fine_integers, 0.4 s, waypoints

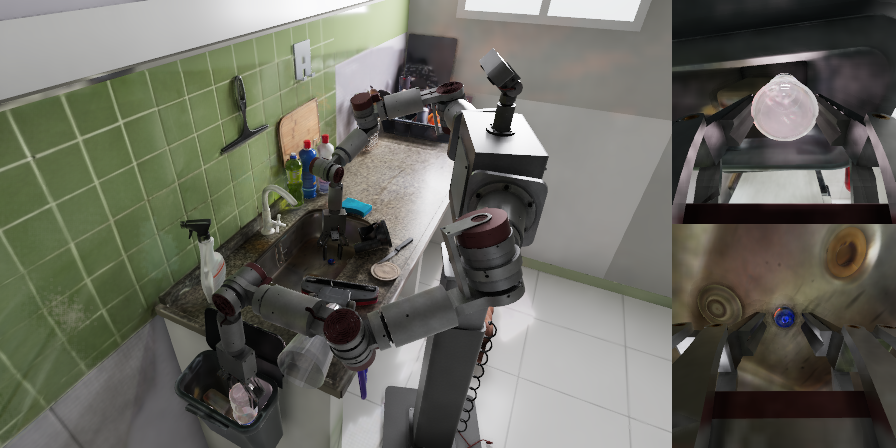R 412 -181 30, 5 2 -100, 96 28 5, 44. L 538 471 80, 4 -4 -100, -91 42 -5, 59. Camera 218 1063 1040, 12 -82 -56, -99 -14 0
41161,-18074,2970,18667,24982,721,4434,53812,47128,7970,-16917,26356,-896,5871

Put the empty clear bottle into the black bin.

41813,-18455,11950,17768,24735,103,4630,53780,47051,6999,-16904,26313,-804,7036
